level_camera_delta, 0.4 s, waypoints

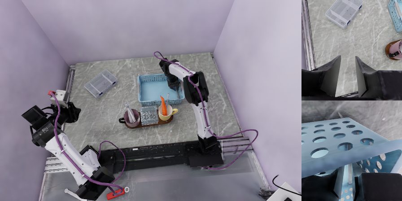R 165 921 591, 33 92 18, 94 -35 5, 16. L -380 680 320, 13 48 87, 99 -2 -14, 34. Camera 940, -1 88 47, 100 2 0

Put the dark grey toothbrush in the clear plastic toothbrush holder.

R503503499500500499484 L500500500500500500501
